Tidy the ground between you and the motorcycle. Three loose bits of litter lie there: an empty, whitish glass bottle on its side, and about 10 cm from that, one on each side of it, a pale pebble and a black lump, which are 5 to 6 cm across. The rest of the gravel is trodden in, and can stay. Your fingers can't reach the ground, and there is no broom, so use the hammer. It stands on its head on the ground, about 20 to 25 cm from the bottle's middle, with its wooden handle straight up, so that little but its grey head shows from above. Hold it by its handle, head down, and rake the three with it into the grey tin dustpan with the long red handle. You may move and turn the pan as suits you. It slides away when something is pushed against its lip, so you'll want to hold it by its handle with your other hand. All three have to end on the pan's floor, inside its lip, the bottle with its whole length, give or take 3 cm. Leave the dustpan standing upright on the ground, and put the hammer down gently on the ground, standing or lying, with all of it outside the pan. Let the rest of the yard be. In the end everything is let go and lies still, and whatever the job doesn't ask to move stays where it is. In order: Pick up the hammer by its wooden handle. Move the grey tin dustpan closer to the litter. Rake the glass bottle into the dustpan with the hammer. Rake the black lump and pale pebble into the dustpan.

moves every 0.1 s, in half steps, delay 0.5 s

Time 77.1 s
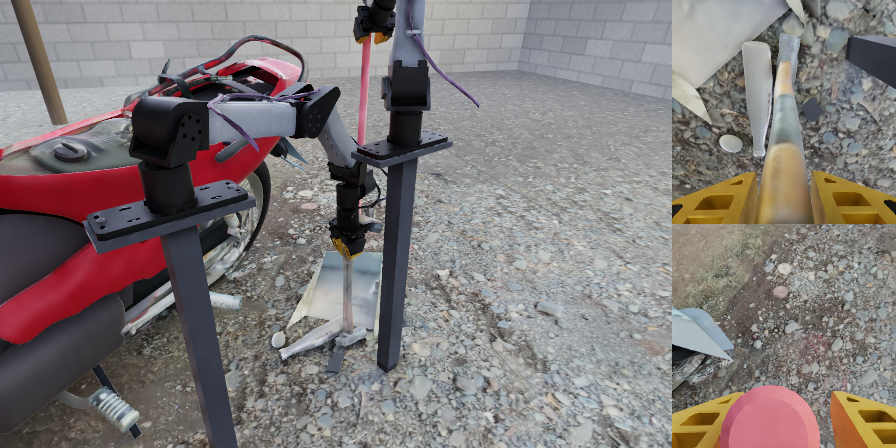C528 R522521564476571566595504531039 L507645474505599491561490421022

R494502500500500500488 L496502501
R494502500500500500465 L496502501
R497502500500502497472
R500502500500502497477
R503502500500504497477
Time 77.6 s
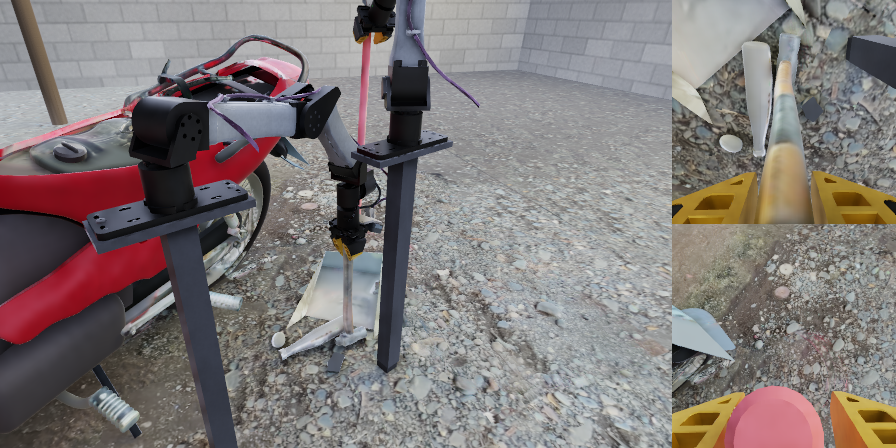C528 R521521564475571566595504531034 L507645474505599491561490421022

R503502500500504497477
R503504497 L491500514503500500490
R503504495 L486498526506498500490
R502506490 L476488537506496500490
R502510485 L467480548508496501490
R502510485 L457472560511492501490
R504510486 L452466566513492499490
R504508486 L453464568516492500490
R504510486 L452460572520492501490
R504510486 L445460580522488504490
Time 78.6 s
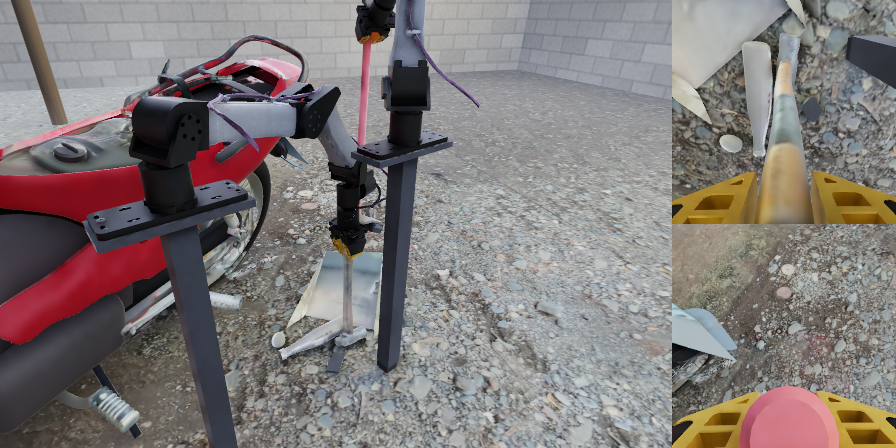C528 R521521564475570567595504532023 L506645474505599491561490422022

R504510486 L441460590527486506490
R504510486 L437462595529484509490
R502510487 L436462600531482510490
R502508487494500500490 L443462596530486513490
R501510489493500498490 L449460593532488515490
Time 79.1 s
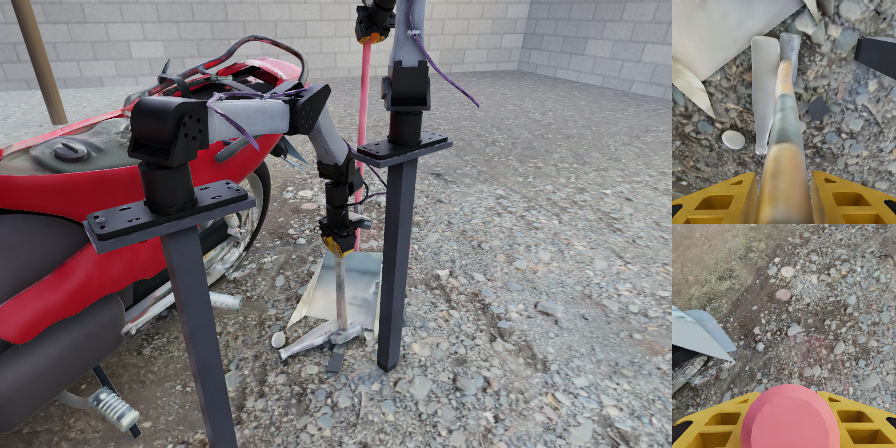C528 R521521564475569568595504532023 L500646477509599490566487426022

R501510489493500498490 L453460592532490515490
R501510489494500500490 L455460591532490515490
R501510489494500500490 L456460592532490515490
R502510490494500500490 L456460592532490515490
R501510492494500500490 L459460590532490515490
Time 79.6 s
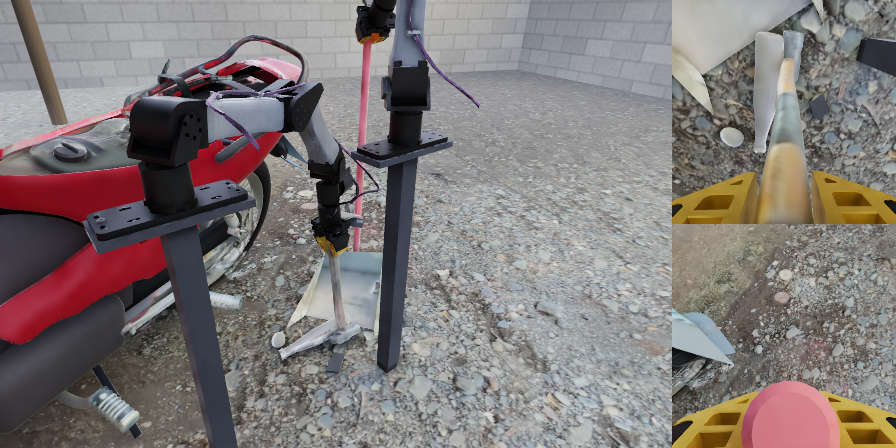C528 R521521564475568569595503531023 L497646478511599489569485429022

R501510492494500500490 L466460586532492515490
R500508494 L478460581530496513490
R500508494 L485462577530496513490
R500508494 L493462576529498512490
R500508494 L496462573528498510490
R499508496 L499464571528498507490
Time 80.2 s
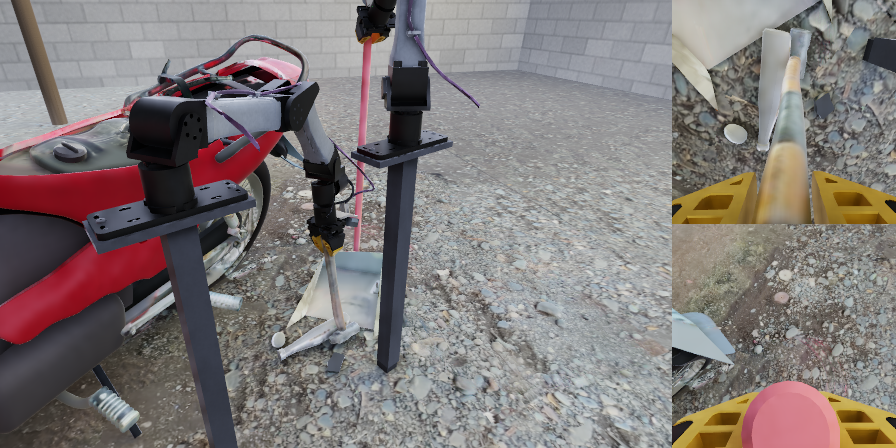C528 R521521563475568569595503531023 L493646479511599490571485431023

R499508496 L501464571528498507490
R499508496 L503464570527498506490
R499508496 L506468567525500504490
R499508496 L506470567527500503490
R499508496 L506470567527500503490
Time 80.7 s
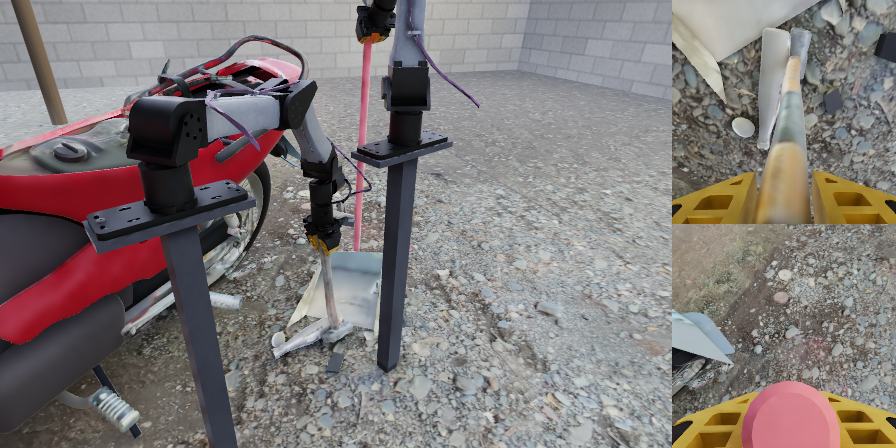C528 R521521563475568569595503531023 L491646480507599491572488431023

R499506496 L506470567527500503490
R499506496 L506470567527500503490
R499506496 L506470567527500503490
R499506496 L506470567527498503490
R499506496 L506470567527500503490
R499506496 L506470567527500503490
R499506496 L506470567527500503490
R500500500500500500490 L500500500500500500490
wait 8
L497500508504502502490
L495500515507504505490
L492498521509508508490
L487498528512510508490
L484492533515510511490
L481488538518510511490
L476480542519508513490
L473472548520508514490
L473468554522508513490
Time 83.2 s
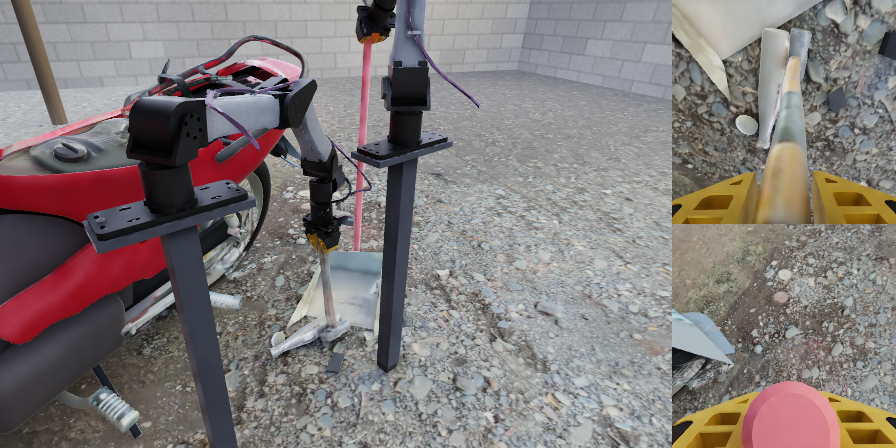C528 R521521563476568569595503531023 L490645480506599491571489431023

L474466558523506511490
L472468562523504511490
L473470566526504512490
L475476565526506512490
L478478562525508513490
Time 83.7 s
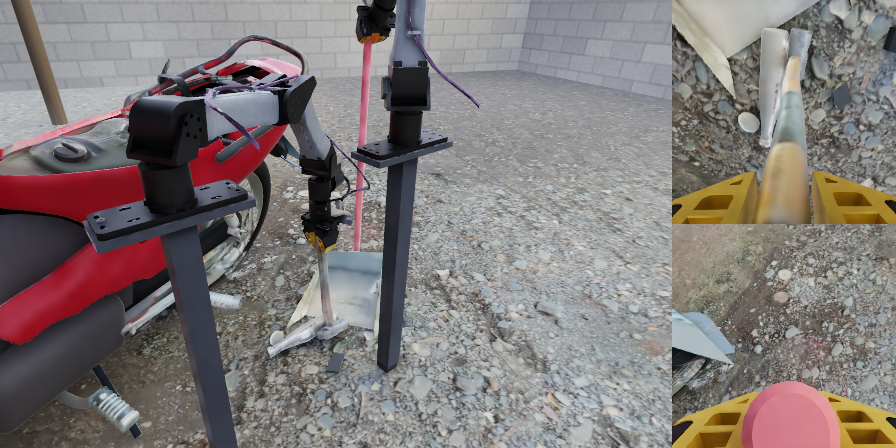C528 R521521563476568569595503531023 L488643481504600492570491429023

L484488551522508510490
L493498538518508508490
L503506521512510505490
L512510513508512503490
L513510512508512503490
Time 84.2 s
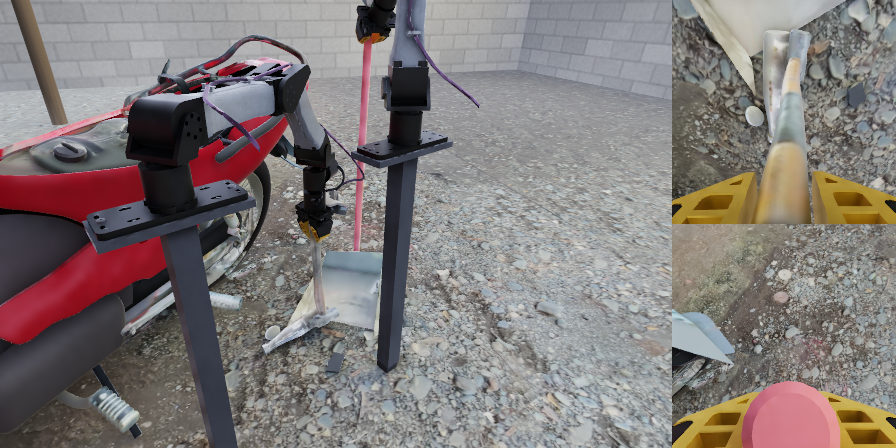C528 R521521563476568569595503531023 L484638487501600498571497430023

L512510513508512503490
L512510513508510503490
L511510512508508503490
L509508513508506503490
L506508513508504503490
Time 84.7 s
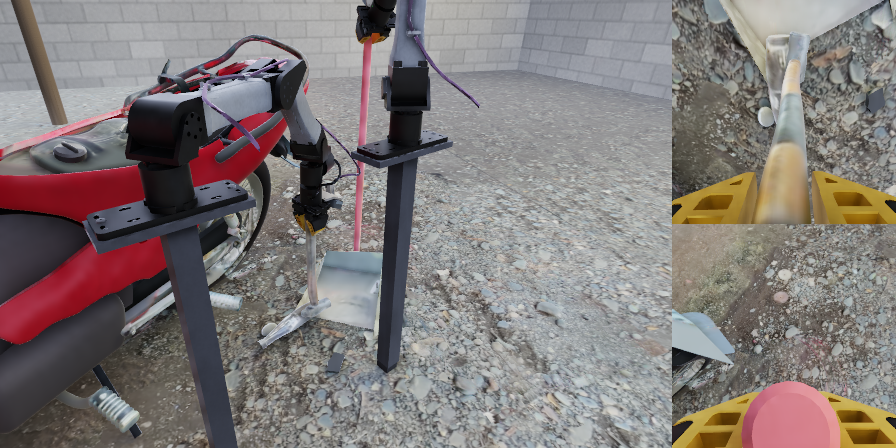C528 R521521563476568569595503531023 L481636490499600501572501430023

L505508514508502501490
L502508514508500501490
L502508514507498499490
L502508514507498499490
L501508513507498499490
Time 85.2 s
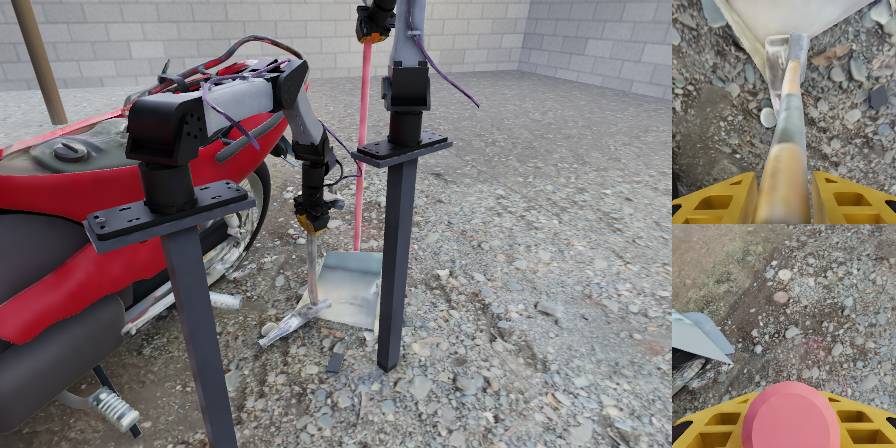C528 R521521563476568569595503531023 L482636490498600502568502427023

L501508513507498499490
L501508513506498500490
L499508511506498500490
L498508510506498500490
L493508504
L491508505
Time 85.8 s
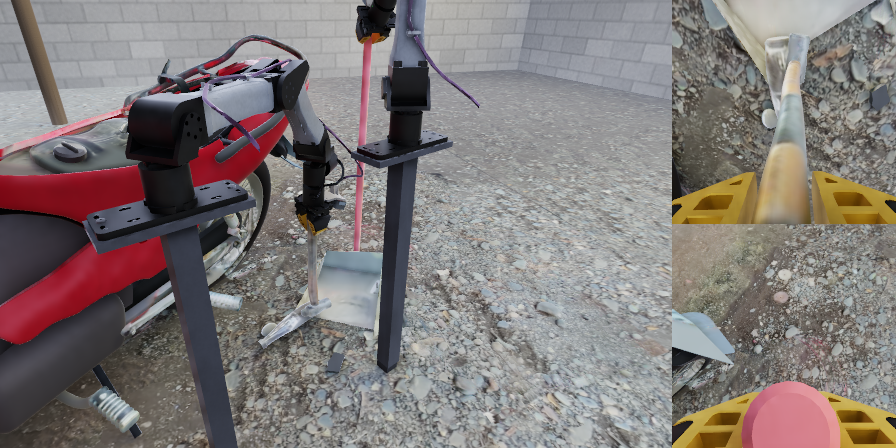C528 R521521563476568569595503531023 L483636491498600502568503427023

L493508504
L493508504
L493508504
L493508504
L493508504
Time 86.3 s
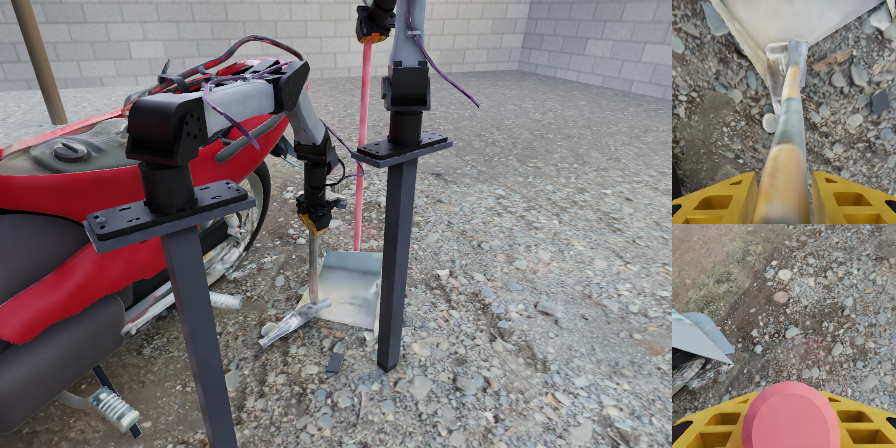C528 R521521563476568569595503531023 L484636492499600503568503427023

L494506505
L494506505
L494506505
L490494495501502501490
L487480485501504501490
L482466473499512501490
L474442467494520505490
L460422452491544508490
L451414439487566509490
L444418419482586510490
L443430406479600513490
L447446392479606513490
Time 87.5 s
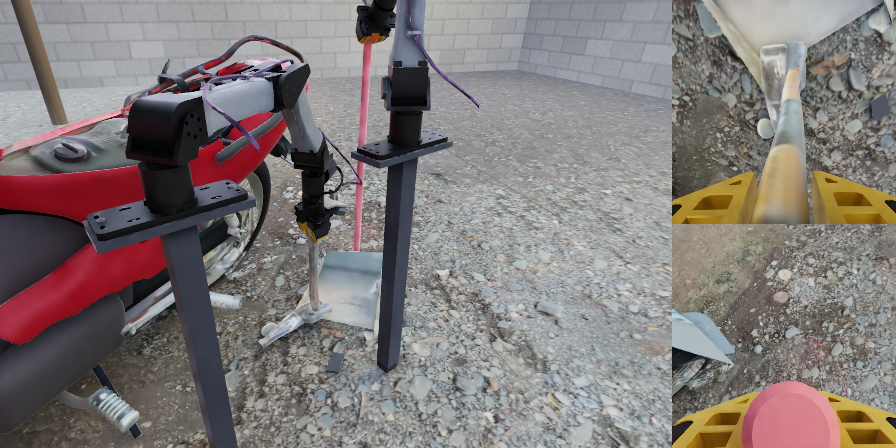C528 R521521563476568569595503531023 L483641487502600506567503425023

L453458381477610513490
L458470377475606511490
L465478373471600507490
L470486364467594502490
L479492353463592498490
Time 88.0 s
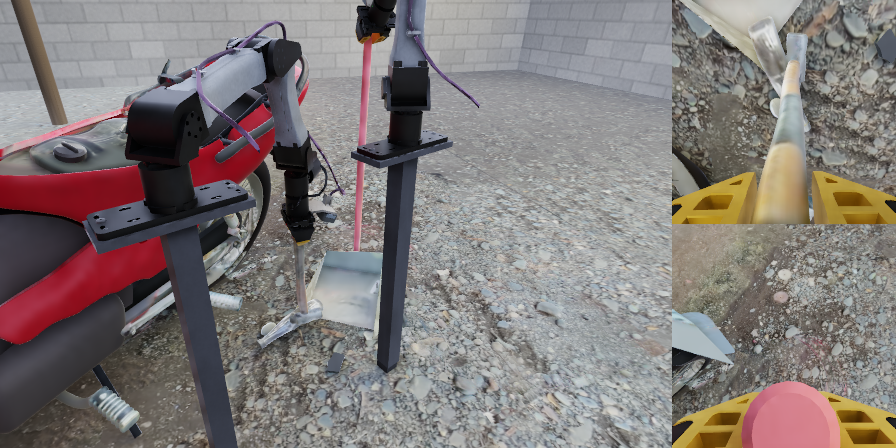C528 R521521563476568569595503531023 L471635476499600507529507405023

L490502356461582495490
L505512367459574490490
L522524395461556483490
L533538417467540478490
L537552427469526477490
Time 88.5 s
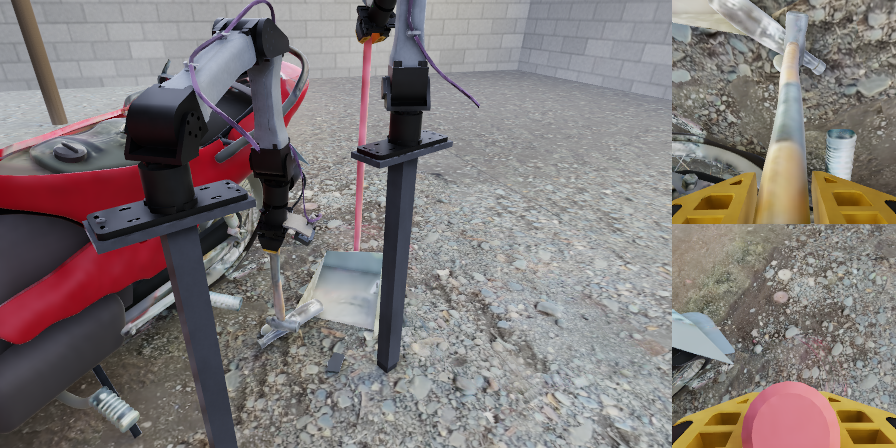C528 R521521563476568569595503531023 L456635465486598512476509403023

L536564423468520475490
L540556409462516475490
L544550399459514472490
L550550394458512471490
L555550390459512469490
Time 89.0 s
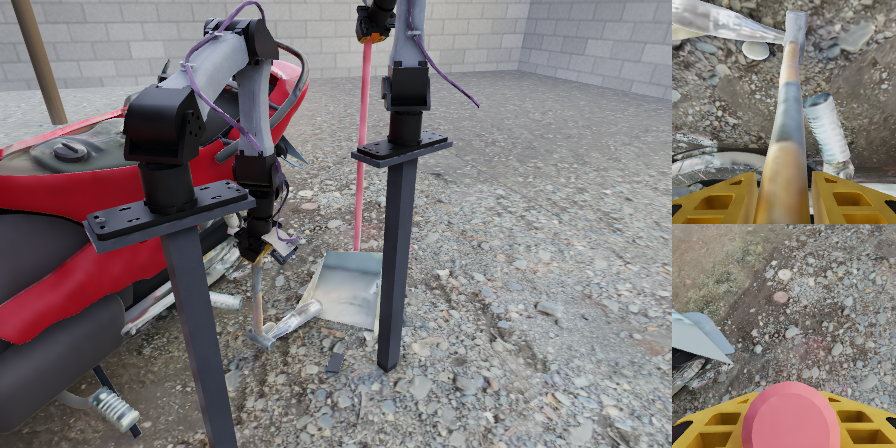C528 R521521563476568569595503531023 L450637460482597514453504412023

L556550389458512468490
L556550389458512468490
L556550389458512468490
L556550389458510468490
L556550389458510468490
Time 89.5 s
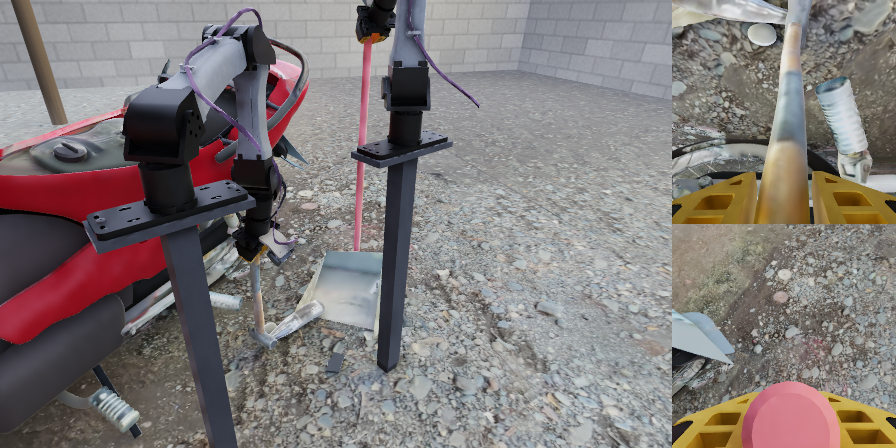C528 R521521563476569569595503531023 L447638463479596516451504413023

L556550389458510468490
L556550389458510468490
L556550389458510468490
L556550389458510468490
L500500500500500500490
hold
L506502495
L519504488494504490490
L528506483489506488490
L530508473485506486490
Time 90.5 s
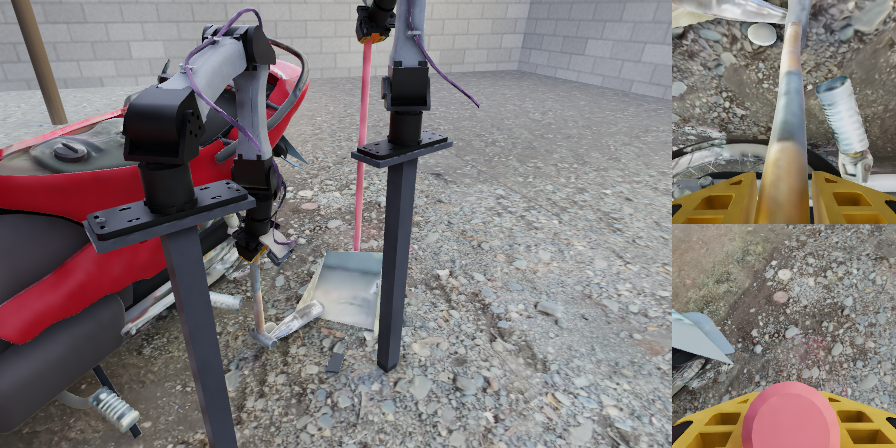C528 R521521563476569569595503531023 L447638463478596517450503413023

L528510462482506486490
L523512453480506486490
L521512452479504489490
L520512453479504489490
L520512453479504489490
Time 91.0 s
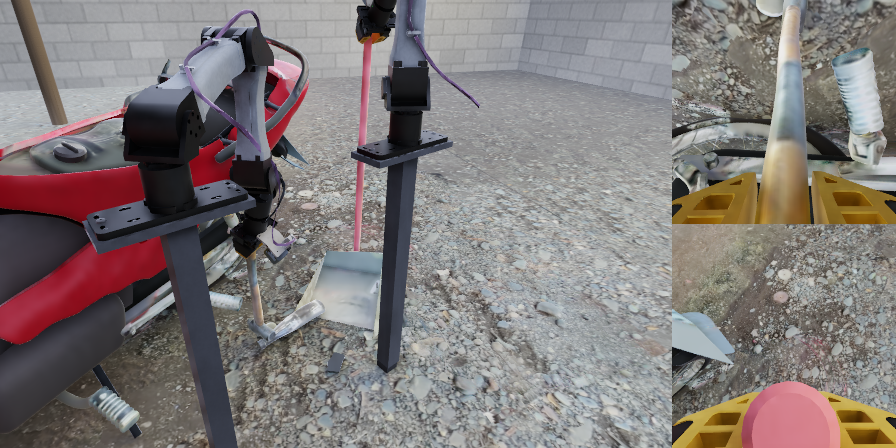C528 R521521563476569569595503531023 L444637469473593524452508413022

L530500449478504487490
L541490450475506484490
L551478452476504482490
L553468464476502482490
L556462469476500482490
L556456485478500482490
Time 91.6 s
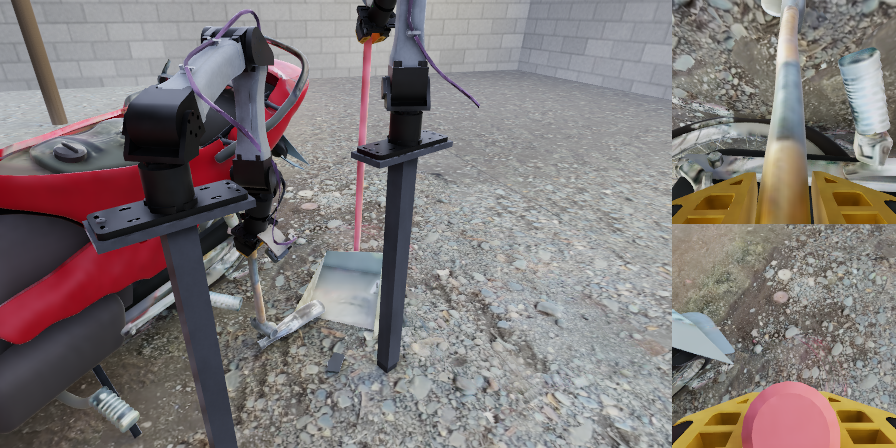C528 R521521563476569569595503531023 L445637468475594523451508413022

L554454500484498482490
L553454515487496482490
L558456523488494481490
L564456524487494479490
L561458505484496476490
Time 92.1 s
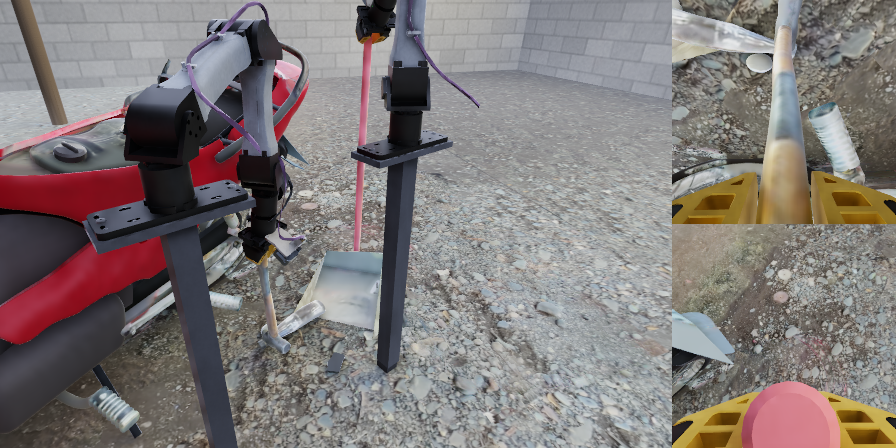C528 R521521563476569569595503531023 L455637456487599506447498415022

L556460485482498476490
L529466464481498482490
L508474445484498488490
L489480427483498493490
L478486424486498496490
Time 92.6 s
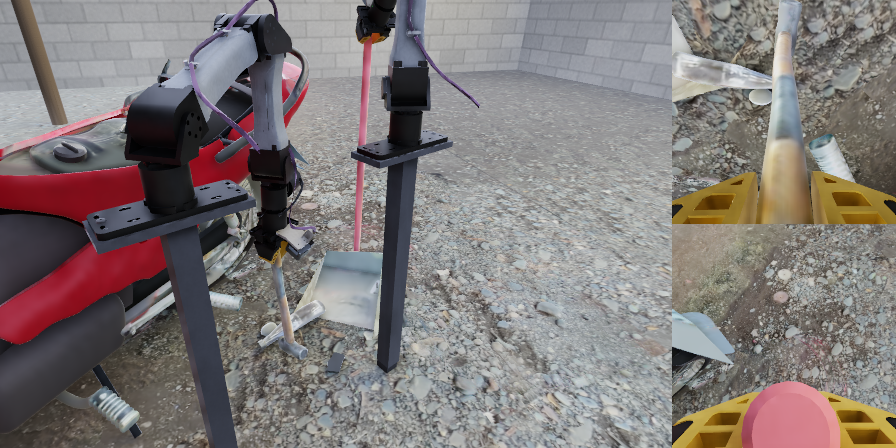C528 R521521563476569569595503531023 L464635456495600500446497416022

L472492442487500498490
L474494467493500498490
L476498500500502497490
L475504520506502498490
L473510521506502500490
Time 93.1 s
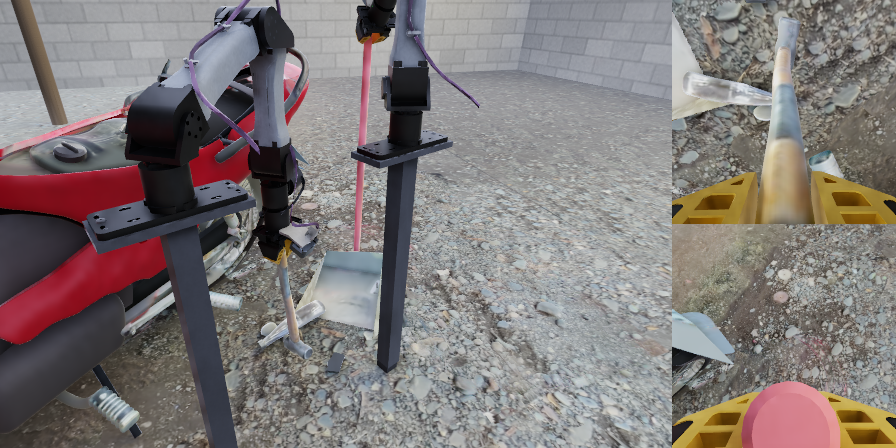C528 R521521563476569569595503531023 L465633448499600497446497416022

L471516515
L476516500
L480516483491502502490
L485516468487502501490
L488516462484502500490
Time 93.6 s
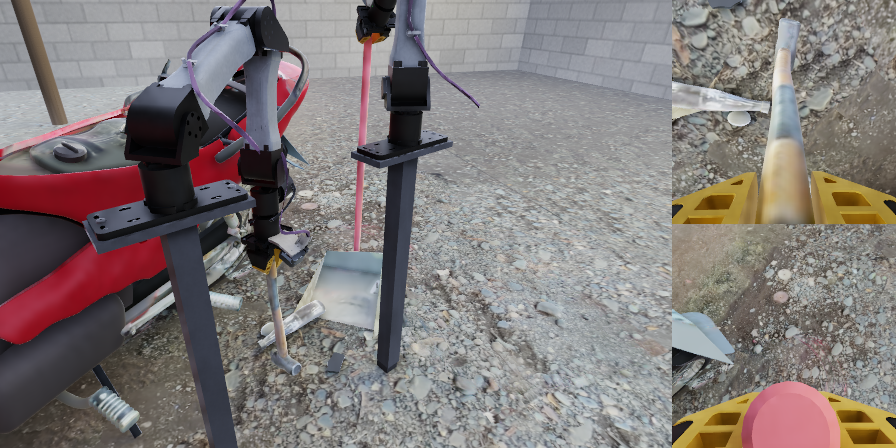C528 R521521563476569569595503531023 L460634445498600496445496416022

L490516461483502499490
L490516461483502499490
L489516464484500500490
L492510470486500499490
L497504479490500498490
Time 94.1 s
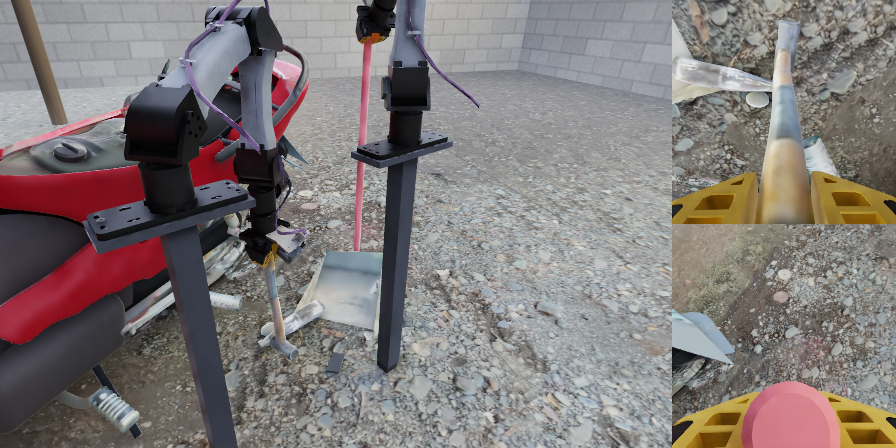C528 R521521563476569569595503531023 L459633450497600503445501416022

L502500490
L506498500
L505498506
L504498507
L502498506
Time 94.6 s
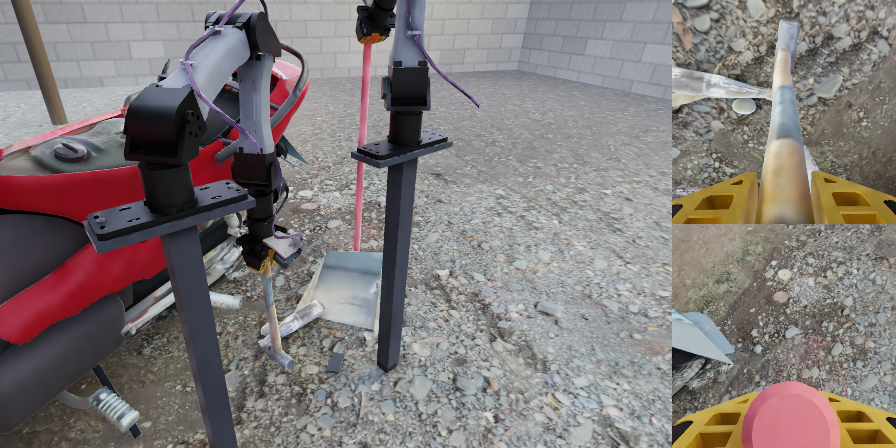C528 R521521563476569569595503531023 L457636445496600496445495417022

hold
hold
hold
L493502504504500504490
L487504506507498507490
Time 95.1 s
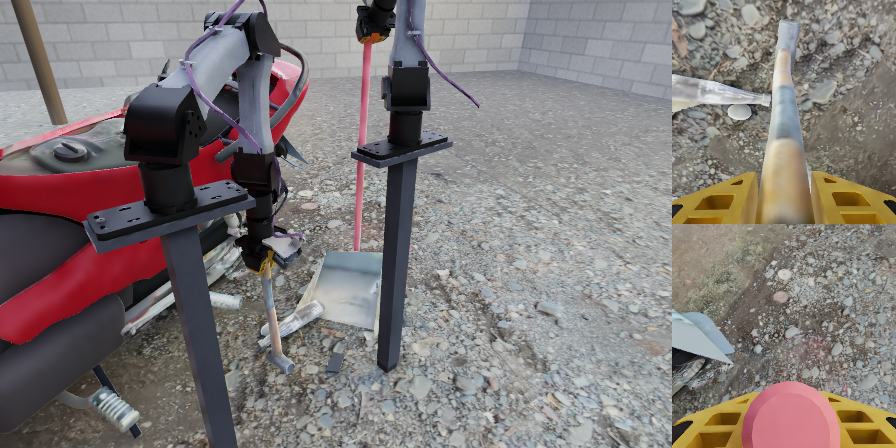C528 R521521563476569569595503531023 L457636445498600495444495417022

L480506507509498510490
L473510508512498513490
L466514506512496516490
L460516503512496519490
L457518503510496520490
L456518502511496522490
L460524506510498520490
L464528511512498519490
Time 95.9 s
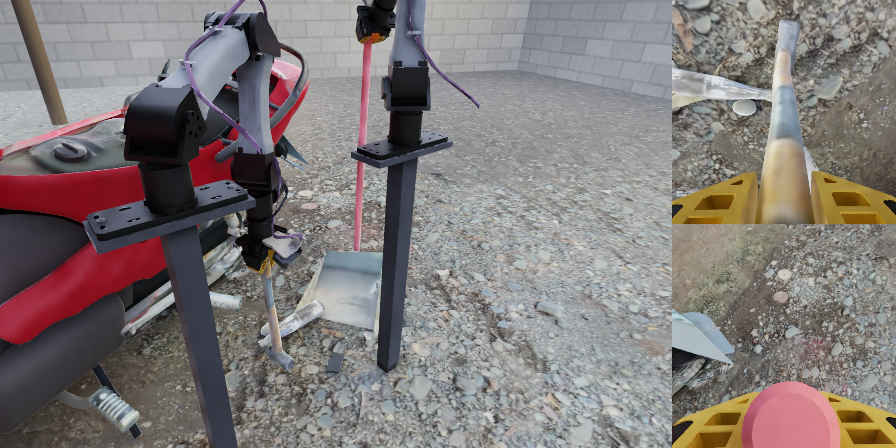C528 R521521563476569569595503531023 L457636447497600499445498417022

L469532519512498516490
L473534529512500516490
L477522534513500515490
L479508534515500514490
L480498531515500514490
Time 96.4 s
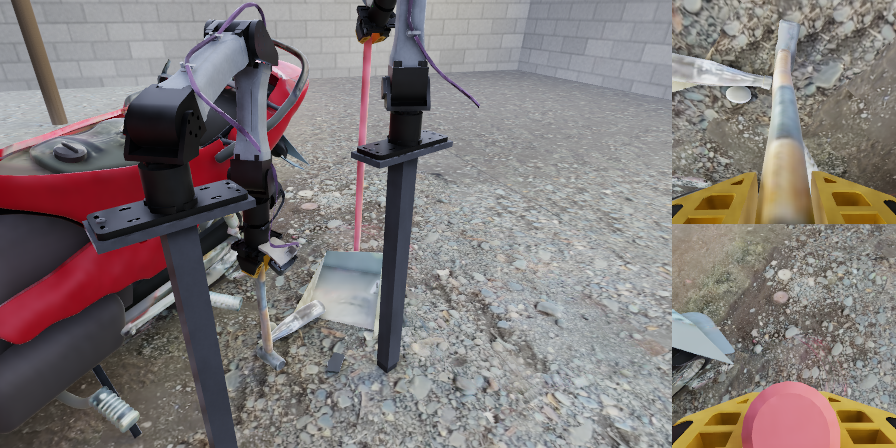C528 R521521563476569569595503531023 L453640446492600501446497416022

L479498527512500513490
L477498523510498515490
L478498520510498515490
L479498519509498513490
L479498516508498512490
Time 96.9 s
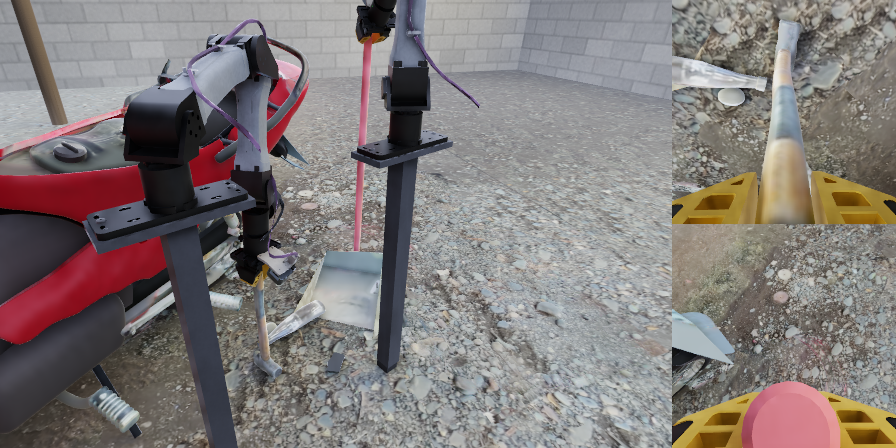C528 R521521563476569569595503531023 L452644447491600502446497416022

L484498512506498510490
L490500509504500507490
L494500505
hold
hold
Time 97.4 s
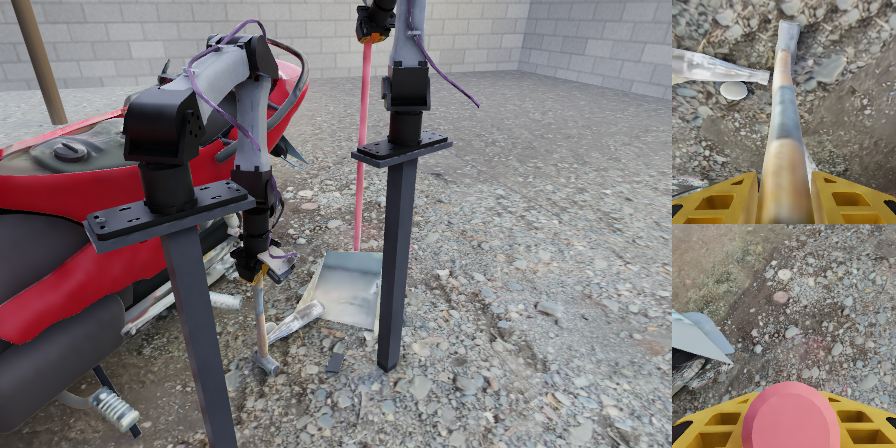C528 R521521563476569569595503531023 L451644448488599504446497416022

hold
hold
hold
hold
hold
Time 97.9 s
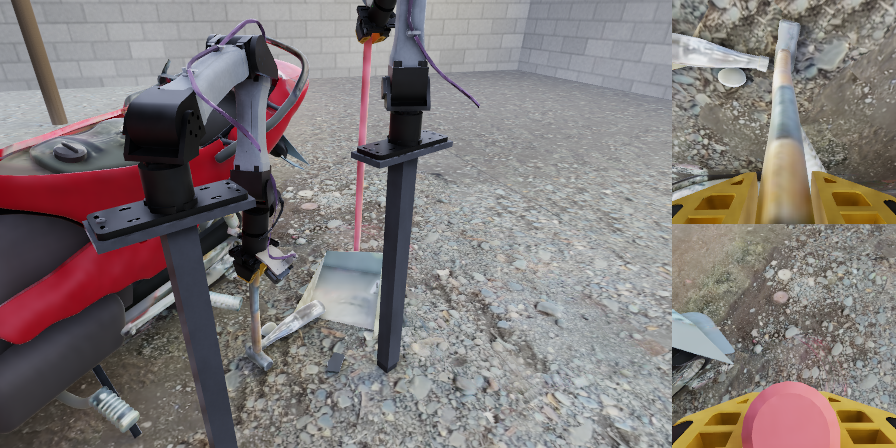C528 R521521563476569569595503531023 L449644449485599506447497415022

hold
L513498512
L526498523500502497490
L542496538500502497490
L557494543497504497490
L571494547
L579494550498500494490
L589492558499498487490
L597490567502496485490
L604490576504494480490
L615488585506494476490
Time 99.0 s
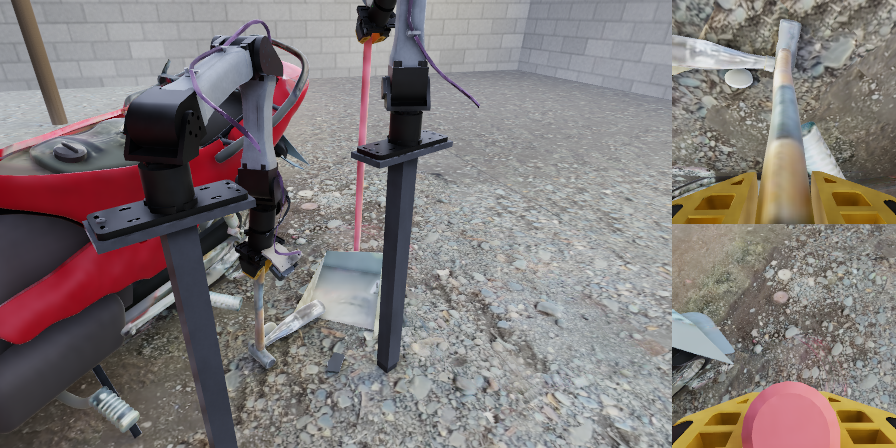C528 R521521563476569569595503531023 L453644454482598503444492417022

L623486594510492472490
L630484604513490470490
L636482612516488467490
L641480621521488463490
L644476626525486462490
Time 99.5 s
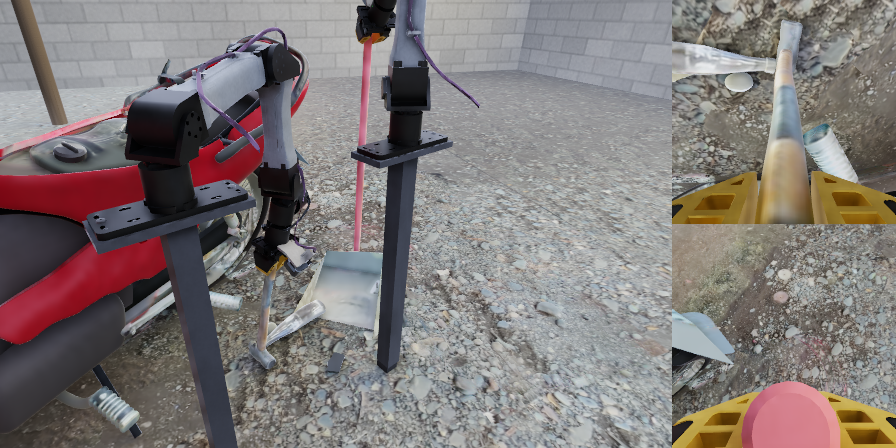C528 R521521563476569569595503531023 L459645458475597496446482418022

L646474632528484459490
L652470638532484458490
L656468643537484457490
L658464646541484453490
L659462650547484450490
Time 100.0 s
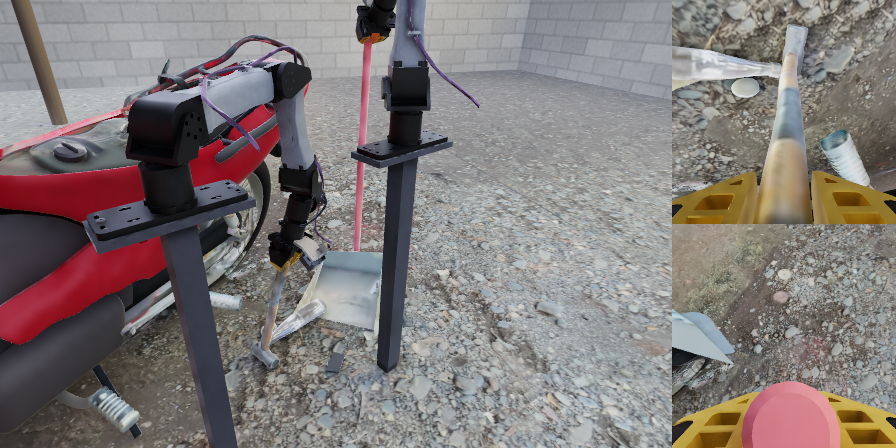C528 R521521563476569569595503531023 L466647465471595489451476416023

L661460654553484448490
L666460660557484444490
L668458666562486443490
L675458674566486442490
L671458672565486440490
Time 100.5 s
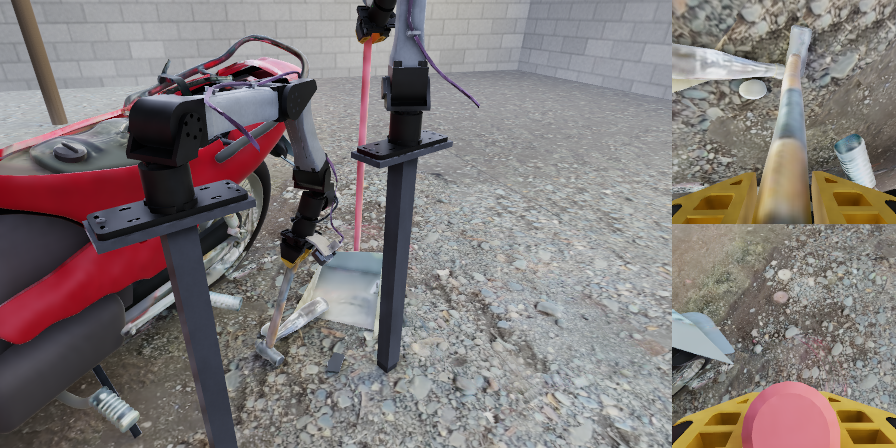C528 R521521563476569569595503531023 L471648470469594485457472414023

L668456669566488439490
L665456669568488438490
L664456670568490438490
L663456669566490436490
L663456669566490436490
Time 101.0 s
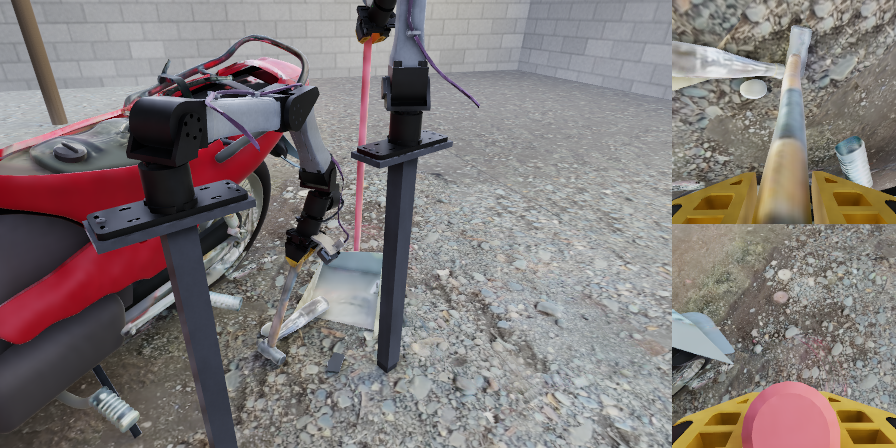C528 R521521563476569569595503531023 L473648471467593483461470413023

L663456669566490436490
L663456669568490438490
L663456669568490438490
L663456669566490436490
L663456669566490436490
L663456669566490436490
L663456669566490436490
L500500500500500500490
hold
L505500503
L509500508
L500494497505500493490
L491488490508502488490
L483484481508506482490
L479480479507506478490
L480480480507506475490
L484478479506506473490
L490476482506506471490
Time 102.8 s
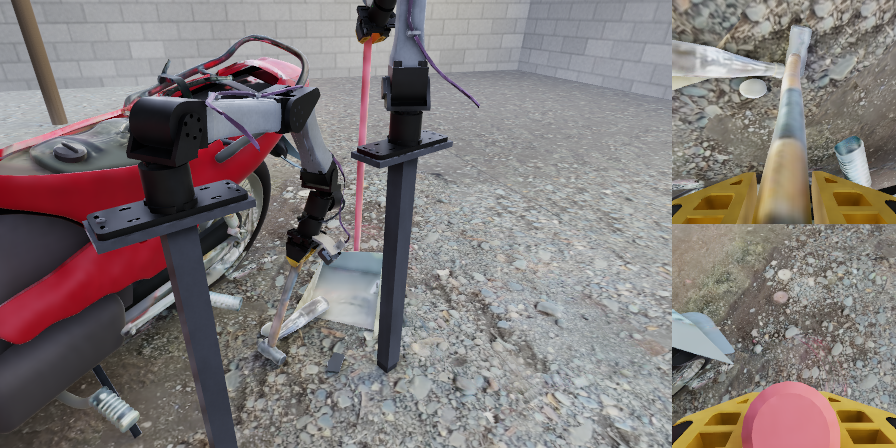C528 R521521563476569569595503531023 L472648470467593485460472413023

L490472480505508469490
L490470480503508470490
L491468481500508470490
L505468488497508476490
L516470494494506481490
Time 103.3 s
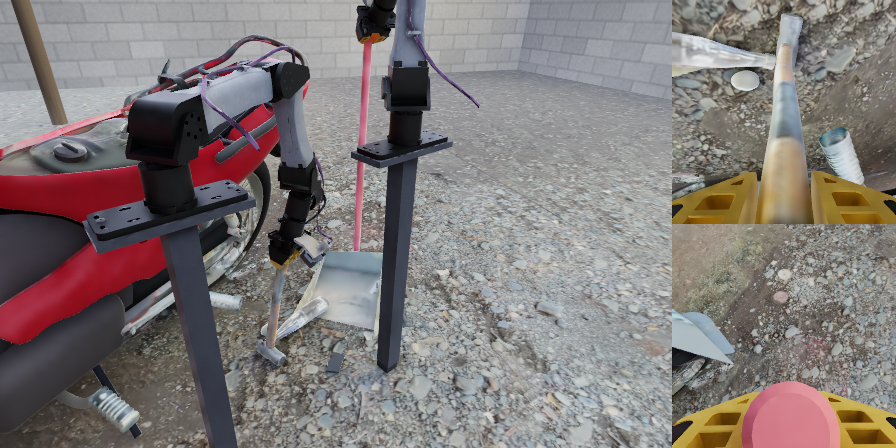C528 R521521563476569569595503531023 L463645464474596492455480413022

L524470497492506485490
L526470499494504487490
L526470499494504487490
L526470499494502487490
L523470501495500488490
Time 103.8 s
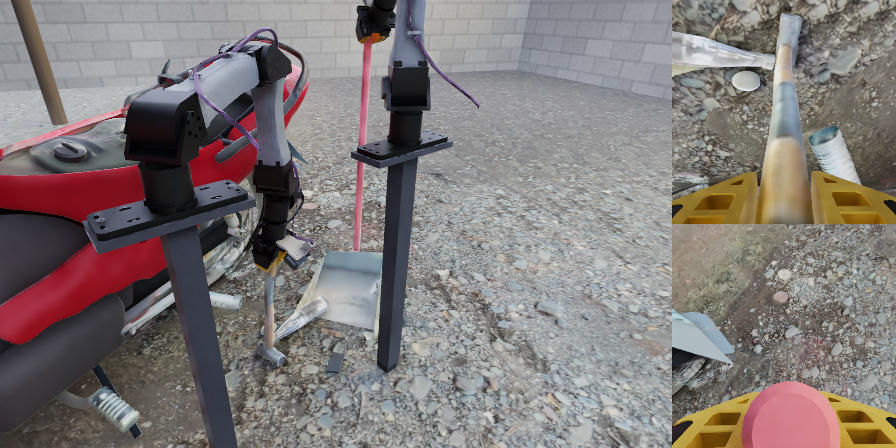C528 R521521563476569569595503531023 L457645461482598497451488414022

L520472504495500491490
L514476507496500493490
L507484507
L501494507
L497500505
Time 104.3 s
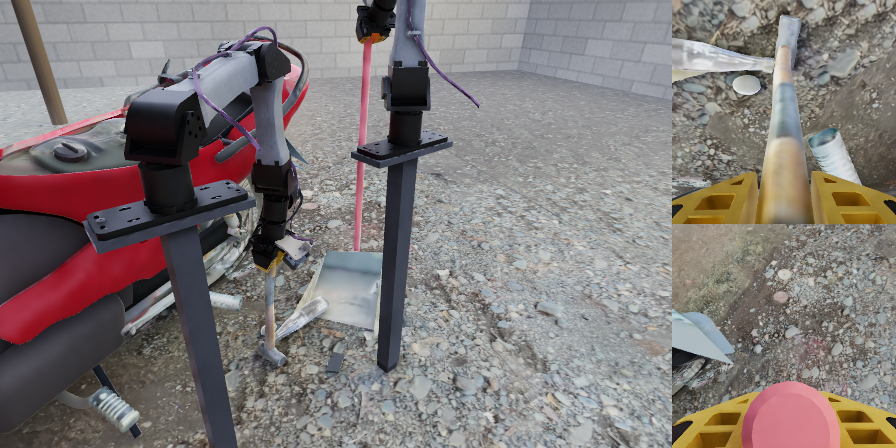C528 R521521563476569569595503531023 L458644460485599495449488415022

L497502503
L496504501
L496504501
L496504501
L499504501
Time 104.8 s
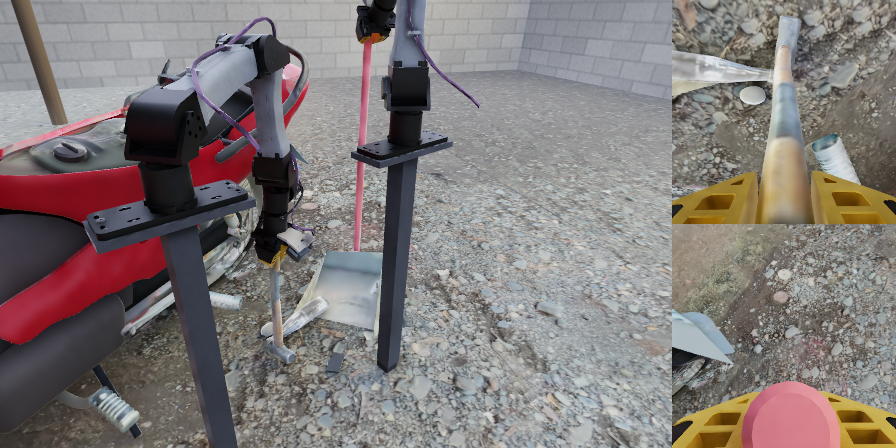C528 R521521563476569569595503531023 L460641460489599493449489415022

L499504501
L496504501
L496504501
L497504503
L489502496501500504490
L479502492
L471500485502500506490
L462500481504500507490
L457500485505500509490
L457500493506500513490
L468500507506500513490
L481502517508500512490
L489502515507500507490
L494504511505498503490
